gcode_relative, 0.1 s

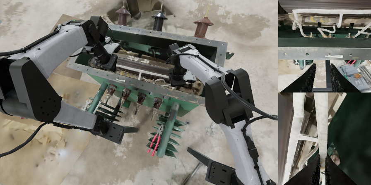R 341 34 764, -21 6 -98, -88 -44 16, 10. L 278 334 931, -2 -2 -100, -2 -100 2, 30. Camera 79 27 1461, 22 24 -94, 33 -93 -16

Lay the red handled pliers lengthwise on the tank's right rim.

T1 G91 G1 X0.0 Y0.0 Z0.0 A0.0 B0.0 C0.0 S0.0
T2 G91 G1 X-0.3 Y0.7 Z-0.6
